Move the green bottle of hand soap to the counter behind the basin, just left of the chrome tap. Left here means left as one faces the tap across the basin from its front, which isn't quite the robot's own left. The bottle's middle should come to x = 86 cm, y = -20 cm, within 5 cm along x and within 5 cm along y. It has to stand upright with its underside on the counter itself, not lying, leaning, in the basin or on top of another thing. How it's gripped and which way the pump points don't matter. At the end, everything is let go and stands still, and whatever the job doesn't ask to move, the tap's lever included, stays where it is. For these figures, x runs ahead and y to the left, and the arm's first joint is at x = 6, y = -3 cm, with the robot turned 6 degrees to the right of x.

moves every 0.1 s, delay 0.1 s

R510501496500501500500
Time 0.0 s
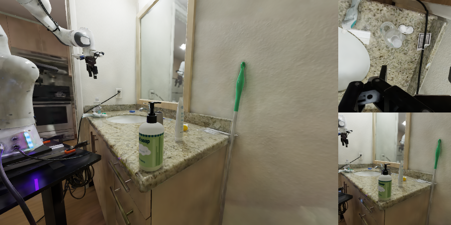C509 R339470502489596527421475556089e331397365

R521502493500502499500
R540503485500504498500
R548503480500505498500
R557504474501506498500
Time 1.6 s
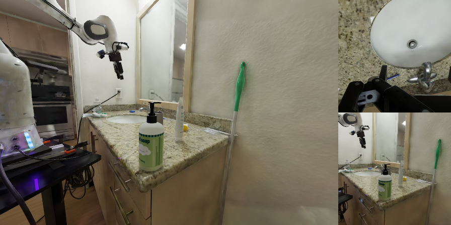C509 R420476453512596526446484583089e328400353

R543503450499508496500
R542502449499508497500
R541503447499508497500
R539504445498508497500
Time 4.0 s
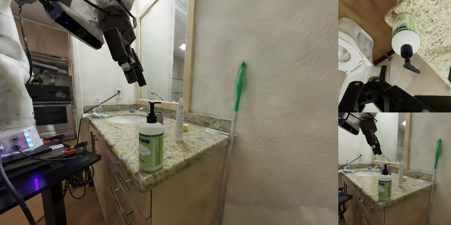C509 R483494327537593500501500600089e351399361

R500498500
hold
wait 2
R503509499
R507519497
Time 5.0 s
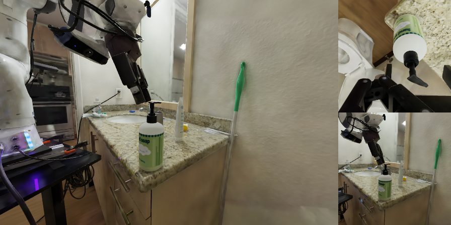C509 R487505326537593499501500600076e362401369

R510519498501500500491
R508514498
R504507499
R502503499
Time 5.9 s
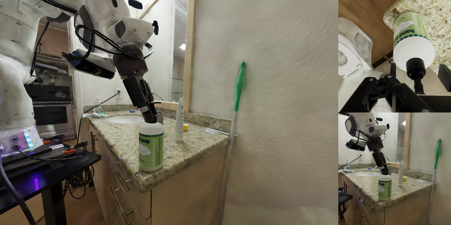C509 R492515326537593500501500600065e373405374

R500499499500500500460
R500500499500500500460
R500501500500500500460
R500500500500500500460
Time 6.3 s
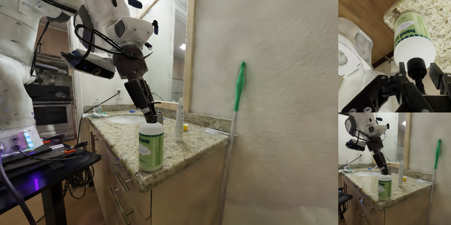C509 R492514326537593500501500600037e373405374

R500499500500500500469
R499490501500500500473
R499481503500500500473
R496465513500498500473
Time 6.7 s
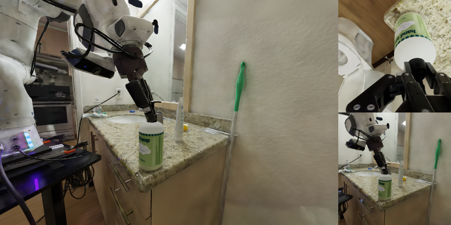C509 R492513326537593500501500600027e371405373

R493456522
R487455538500496500490
R483460546500494500490
R482468553500494500490
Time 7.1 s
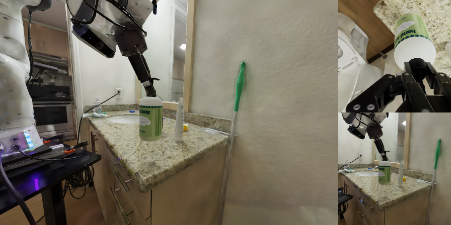C509 R489496337537593502495500600027e357400366

R483472554499494500490
R483476557499494500490
R482479557500493500490
R482481557500493500490
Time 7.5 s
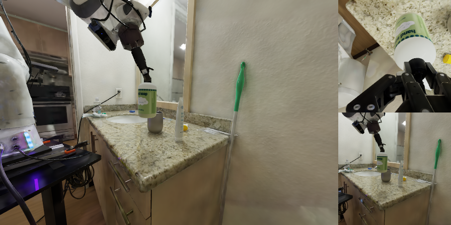C509 R482485361537593506485500599027e342398357

R482483558500493500490
R483485560499493500490
R483486559500493500490
R483487559500493500490
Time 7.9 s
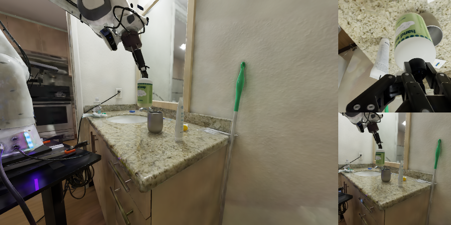C509 R474478386536593510474500597027e336399355

R483488560500493500490
R483490561500493500490
R483490560500493500490
R484490561500493501490
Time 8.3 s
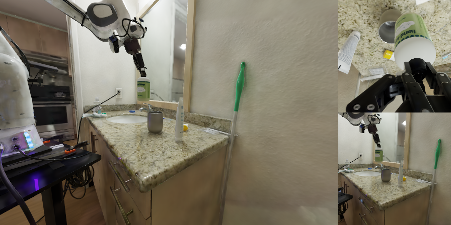C509 R468474408535593513464500593027e335398356

R485491561500493501490
R486493563500493500490
R485494562500493500490
R485494562501493500490
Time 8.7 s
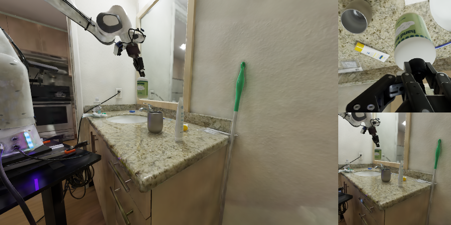C509 R459470437533593517452501588027e338398362

R486494562501493501490
R486496562500493501490
R485497563500493500490
R486498563500493500490
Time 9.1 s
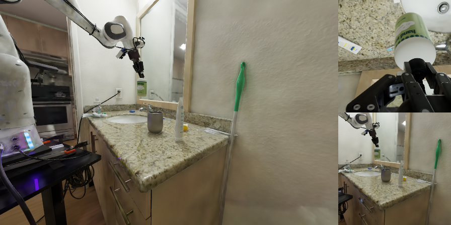C509 R453469459531593521444500583027e342397369

R486499562500493500490
R487500562500493500490
R486500564500493500490
R486502563500493501490
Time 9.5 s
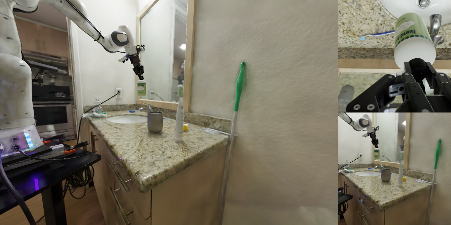C509 R446469489528593525434500575027e348399383

R487503563500493501490
R487505563500492500490
R486507563500492500490
R486510562500493500490
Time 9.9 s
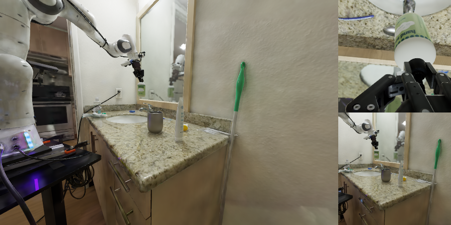C509 R439471515525593528426500567027e354404399

R488511561500493500490
R490511553500494500490
R491511546500495501490
R494507531500496500490
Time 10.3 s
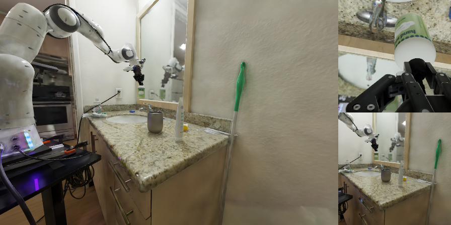C509 R434476536523593530420500560027e358412413

R496505523
R498502510
R500500503
hold
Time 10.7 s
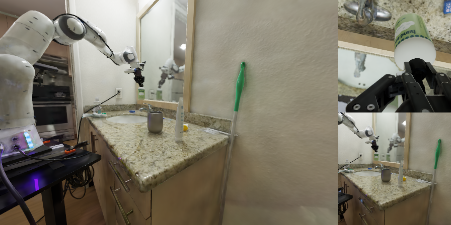C509 R432479545521593531418500557027e361418420

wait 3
R502504507
R504509513
R506525518
R507536517
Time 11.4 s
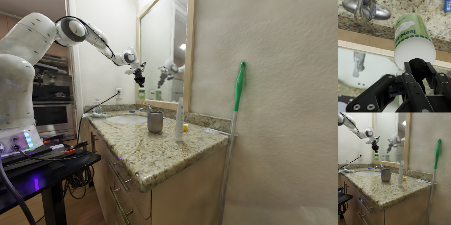C509 R433482548521593531418500557027e362420422

R505541513
R503540509
R501536504
R501534502
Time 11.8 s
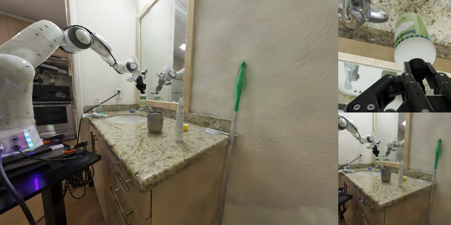C509 R434496552521593530418500557027e364426427

R500529502
R500526502
R500521502
R501518501
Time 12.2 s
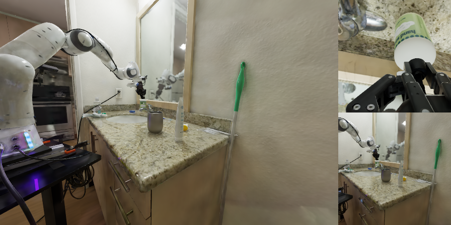C509 R434509552521593530418500557027e365429429

R500512501
R500508501
R500503501
R500502501
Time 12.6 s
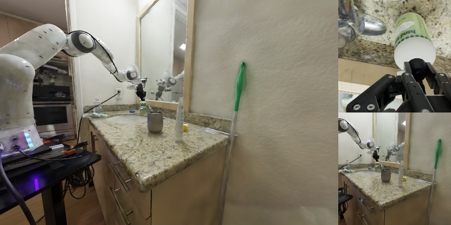C509 R434514552521593530418500557027e365430430

hold
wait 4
R501500501500499500540
R500499500500499500540
R500498500500500501540
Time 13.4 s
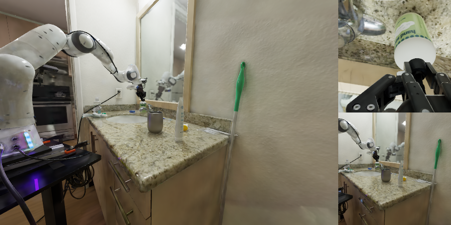C509 R434515553522593531418500557032e365430430

R499499499500500501540
R497490496500500500540
R495481493499499500534
R491466486499500500524
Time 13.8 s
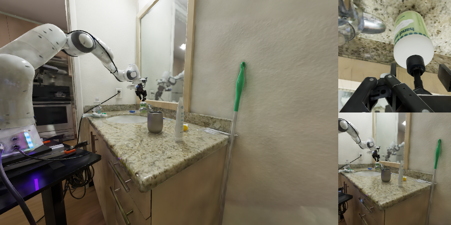C509 R434512552521593531418500557069e365429429

R489458483499500500515
R488455482500500500505
R489458482
R492470486
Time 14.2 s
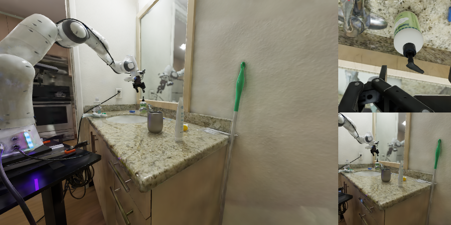C509 R430494547521592532418500557089e361420422

R494479490
R497493496
R499499498
R500502499
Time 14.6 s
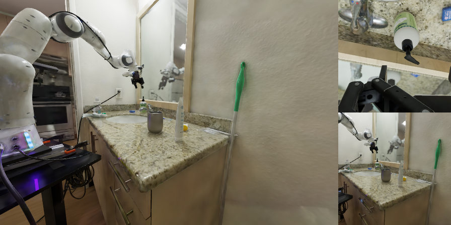C509 R428487544521593532418499557089e359415418

hold
hold
hold
hold
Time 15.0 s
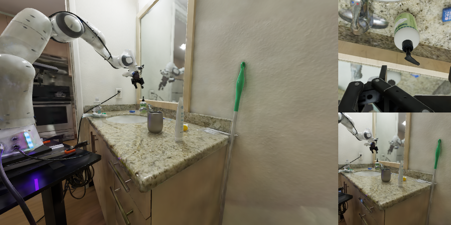C509 R428487544521593531418500557089e359415418

hold
hold
hold
hold
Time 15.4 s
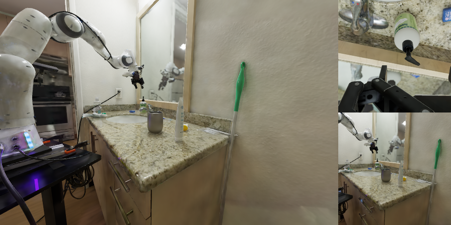C509 R428487544521593531418500557089e359415418

hold
hold
hold
hold
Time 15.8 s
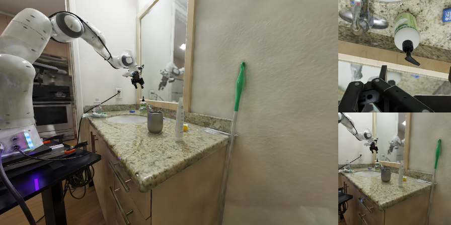C509 R428487544521593531418500557089e359415418

done
